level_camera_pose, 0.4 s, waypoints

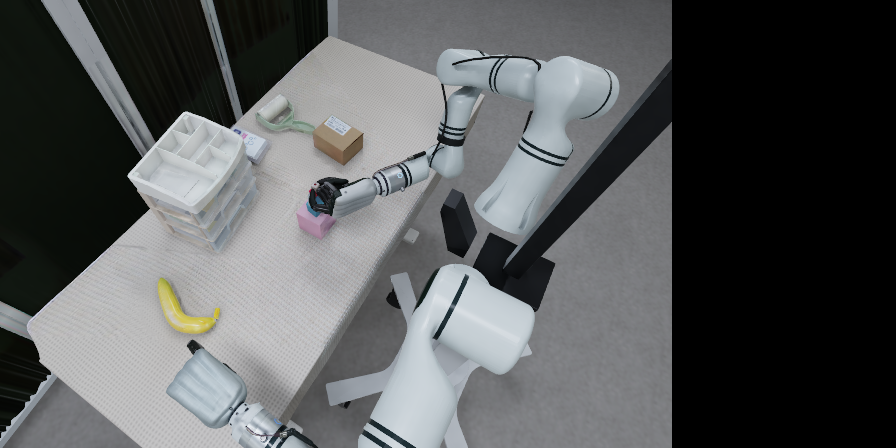R -51 749 550, -80 34 50, -53 0 -85, 14, tips -14 96 110, -33 113 138, -33 83 87, -45 85 69, -60 80 59. L -219 734 162, -24 81 54, -71 -53 47, 38, tips -11 93 121, 6 125 147, 14 81 85, 30 86 76, 47 83 69. Camera 915, 0 86 51, 100 0 0
R487687387420534550447500415014t500500500i500500500m500500500r500500500l500500500 L445683291476581554429447547038t500500500i500500500m500500500r500500500l500500500

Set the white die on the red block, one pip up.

R487687387420534550447500415035t498498505i499506502 L445683291476581553429447547043i500499500
